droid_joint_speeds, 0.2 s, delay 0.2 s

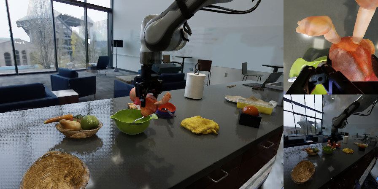R joints 1 -1 15 -133 1 131 8, 479 138 200, -4 -1 -100, -10 99 0, 66. Camera -48 588 439, 76 -59 -28, -60 -80 5

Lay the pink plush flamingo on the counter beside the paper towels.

[-0.13, 0.03, -0.16, 0.04, 0.02, -0.03, -0.25, 0.69]
